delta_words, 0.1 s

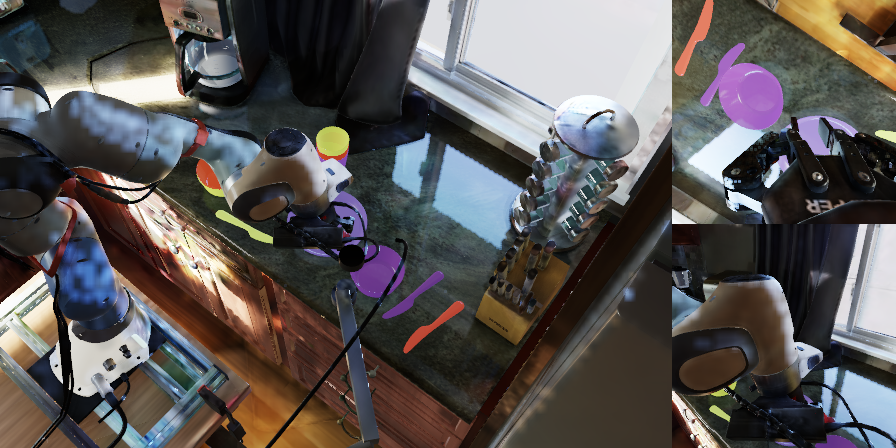R -10 1186 720, 22 97 0, -96 22 15, 32. Camera 1292, 0 84 55, 100 0 0

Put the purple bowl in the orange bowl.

R right 33 down 16 near 21 tipnear 2 ccw 3 tipright 2
